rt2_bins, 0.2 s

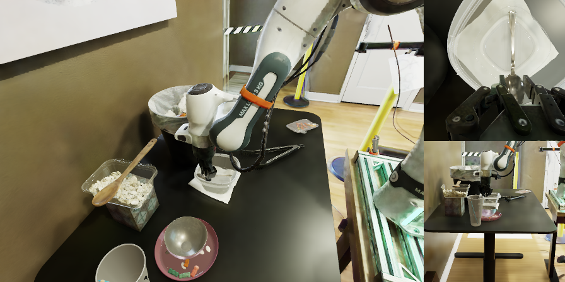R 595 67 72, 3 -3 -100, -73 68 -4, 35. Camera 345 556 642, 33 -73 -60, -92 -38 -4

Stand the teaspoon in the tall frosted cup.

0 126 128 146 128 128 128 254
